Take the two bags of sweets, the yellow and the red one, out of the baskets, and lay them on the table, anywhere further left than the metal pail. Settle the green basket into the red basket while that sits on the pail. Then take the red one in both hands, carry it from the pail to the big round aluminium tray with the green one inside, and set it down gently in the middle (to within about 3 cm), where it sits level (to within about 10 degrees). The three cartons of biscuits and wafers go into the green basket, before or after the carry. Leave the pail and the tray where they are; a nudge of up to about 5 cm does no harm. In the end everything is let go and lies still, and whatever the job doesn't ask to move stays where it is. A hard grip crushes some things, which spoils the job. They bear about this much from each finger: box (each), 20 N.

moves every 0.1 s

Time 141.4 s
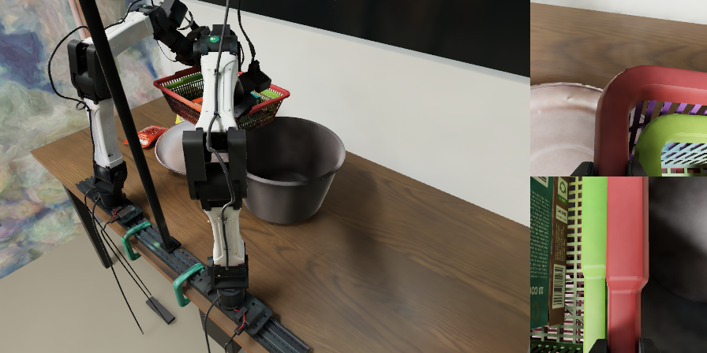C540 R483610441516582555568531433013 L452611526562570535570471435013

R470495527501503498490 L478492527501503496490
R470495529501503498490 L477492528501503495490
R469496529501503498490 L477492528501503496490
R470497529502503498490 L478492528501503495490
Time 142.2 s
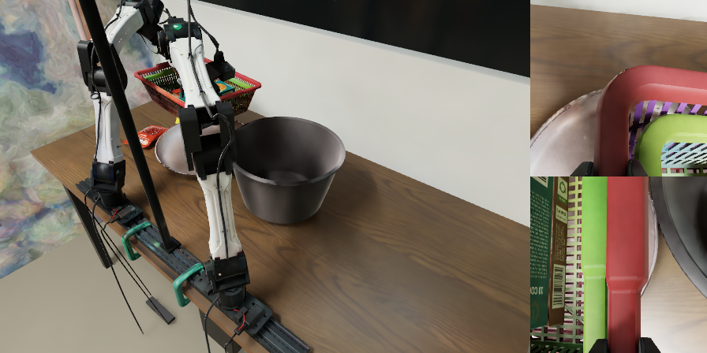C540 R461611459519582554566530431013 L433613544564570532567470432013

R474519525502504498490 L485512525501504496490
R477522523501504498490 L488516523501504496490
R483529518501505498490 L495523519500504496490
R490534515501505498490 L501529514500504495490
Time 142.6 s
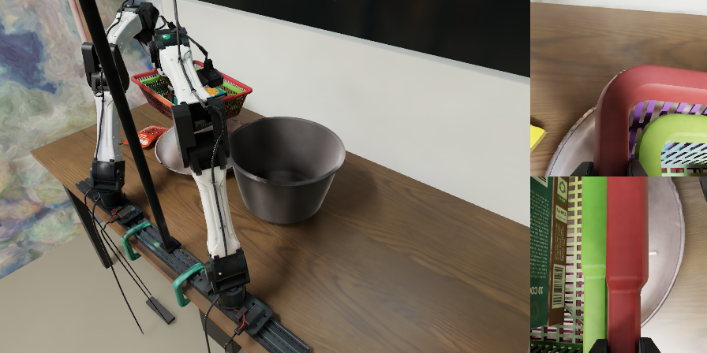C540 R453620466521582554563531429013 L428620552565570531565471430013

R494538510500505498490 L507534510500504495490
R497541505499505498490 L510540505498505496490
R499540503500505499490 L512538502498505496490
R502538501500504499490 L513536501498504496490
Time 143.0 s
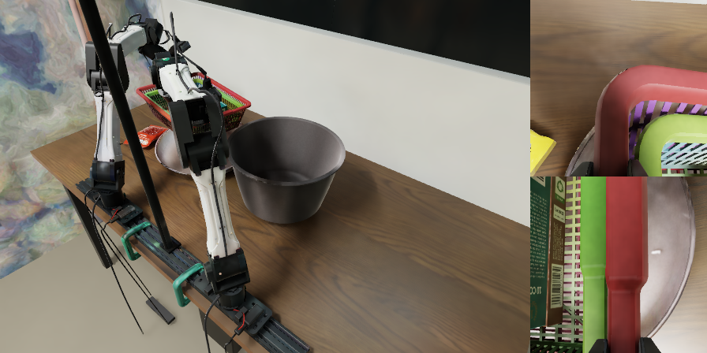C540 R451634469523582553561531427013 L429634556566569530563472427013

R505537500500504498490 L515538500497504496490
R507537499500505498490 L518539500497505496490
R508531498500505498490 L518533499496504496490
R509528498499504498490 L516532498496503496490
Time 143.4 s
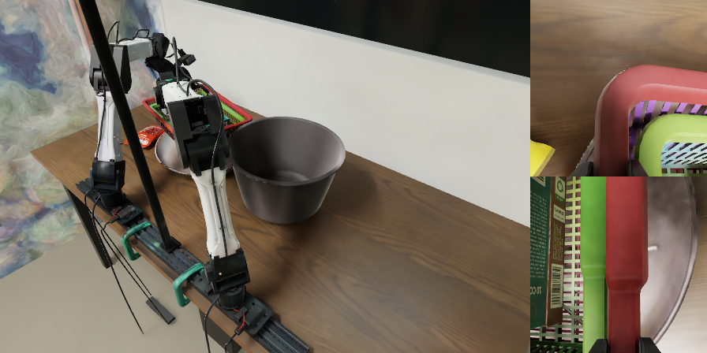C540 R451647470524581553558531425013 L432646558566570528561473425013

R509526499499503498490 L513529498497502495490
R509524500499502497490 L512527499497502495490
R508521500 L510525499497501496490
R507518501 L508521499497501496490
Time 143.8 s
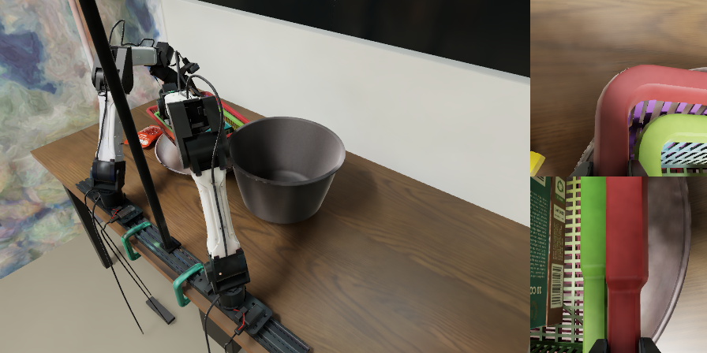C540 R452654469525581552557531424013 L434654557567569527559472424013

R506517501 L506519499497501496490
R505515502 L505517499497500496490
R505513501 L505515499497500496490
R505512501 L504514498497500497490
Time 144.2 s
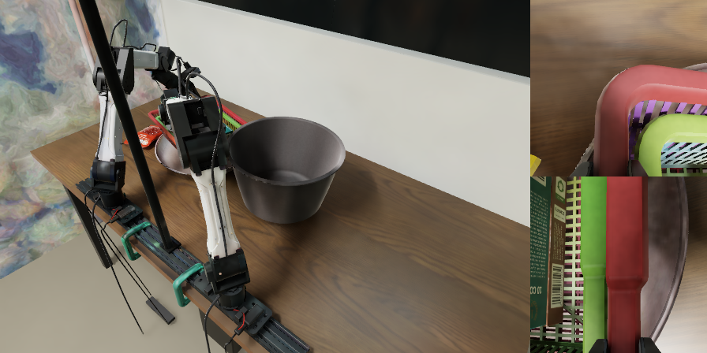C540 R453658469526581552557531424013 L435657557568569526559471424013

R505512502 L504513499497500497490
R504513502 L504514499497500497490
R504513502 L504515499497500497490
R504510501 L504512498497500497490
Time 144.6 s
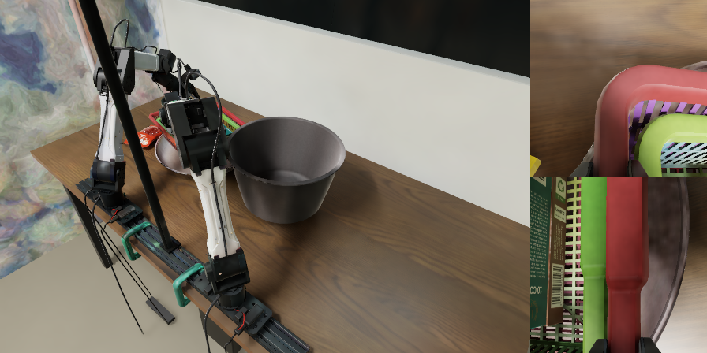C540 R453660470526581552557531424013 L435660558568569526559471424013

R504507501 L503509498497500497490
R504506501 L503507498497500497490
R504505501 L504507498497500497490
R504505501 L504507498497500497490
R504505501 L504507498497500497490
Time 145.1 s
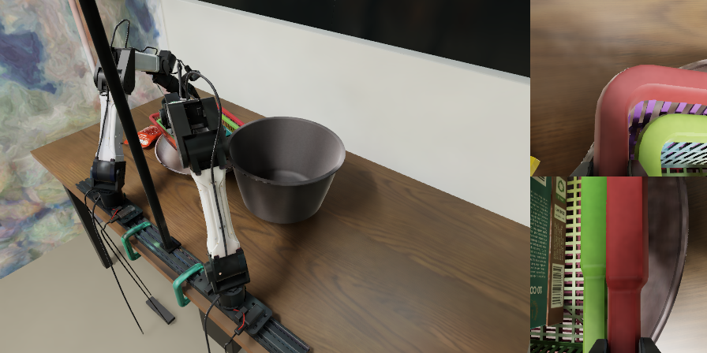C540 R453661470526581552557531424013 L435661558568569526558471424013

R504504501 L503505498498500497490
R503503501 L502502498498500497490
R502502500 L502501498
R501502500 L501500498
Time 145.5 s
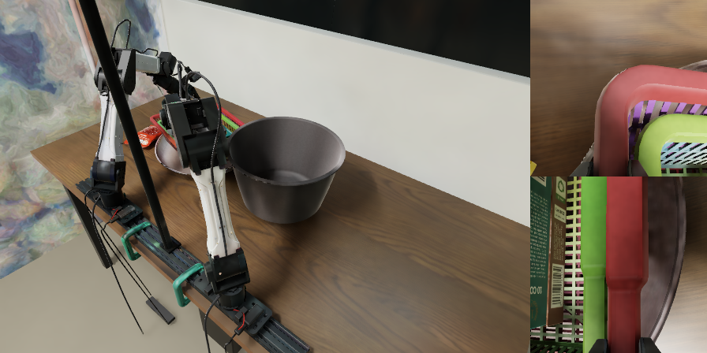C540 R453661470527581552558530424013 L436662558569568526558470424013

L501500498
L501500498
L501500498
L501500498
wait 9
R499501500500500501526 L501499499499500500526
R499501500500500501526 L501499499499500500526
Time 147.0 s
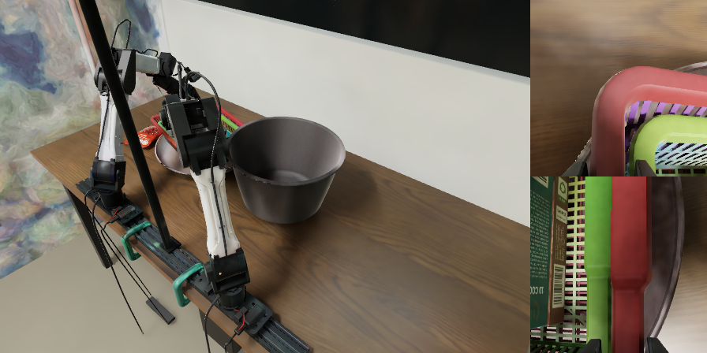C540 R453662470527581552558529424028 L437661557571566524557465426027

R499500500500500501519 L500500500501501501519
L496502504505501505500
L495504505505501506500
L495504505505500506500
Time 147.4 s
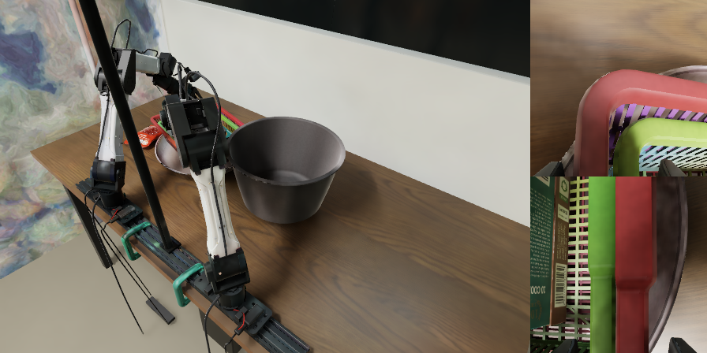C540 R453662470527581552558530424037 L437661556573565522556462427037

R500488499 L495492505505500506500
R501477499 L496481504504500504500
R497457499 L492462503504500503500
R493437501506500502500 L488445504506501501500
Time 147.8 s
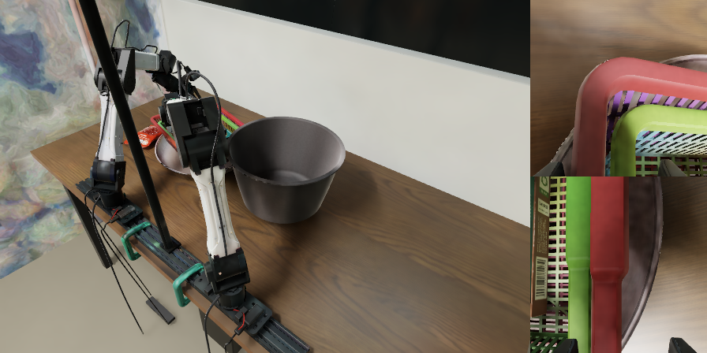C540 R454659467529584546559523422037 L436659555569569520558462428037

R489424497508500503500 L482432502508501500500
R488415492509501503500 L476422500509501499500
R487430496510501504500 L484435501510501498500
R490451502511501504500 L494454503511502498500
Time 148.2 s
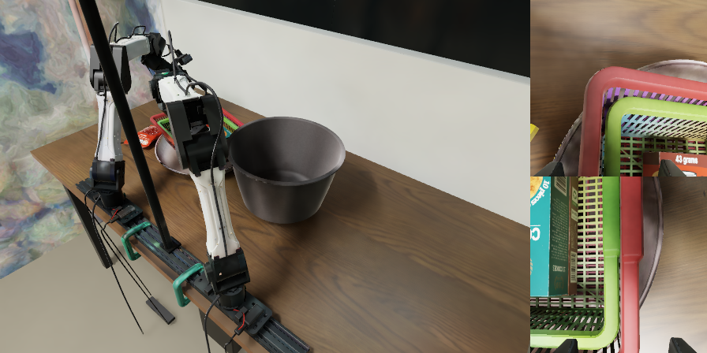C540 R452642465527584547558525422037 L429643555568570522559465428037

R496472502508501502500 L500474501508502498500
R498480500506501501500 L502484499505502498500
R498480500506501501500 L502484499504501498500
R498480500506501500500 L502484499504501498500
